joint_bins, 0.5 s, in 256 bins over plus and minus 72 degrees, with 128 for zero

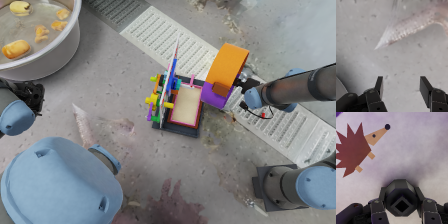R joints -73 -117 -134 -120 -128 46, 479 -203 199, 56 82 -14, -41 43 80, 40. L joints -44 -75 -140 -47 84 -219, 352 518 258, 16 2 -99, -98 11 -16, 52. Camera 43 84 973, 34 -6 -94, -8 -100 3

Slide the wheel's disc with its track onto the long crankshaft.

140 121 122 157 117 144 1 128 128 128 128 128 128 148
